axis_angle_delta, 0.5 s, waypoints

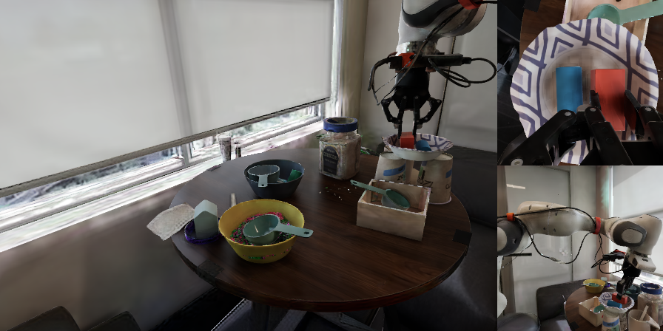R 548 -158 162, -14 30 -94, 93 37 -2, 29. Camera 300 616 401, 68 -62 -38, -69 -72 -7

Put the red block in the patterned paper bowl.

position: -0.4 0.4 -1.4; rotation: 0.46 -0.41 0.78 1.2; gripper: 1.9
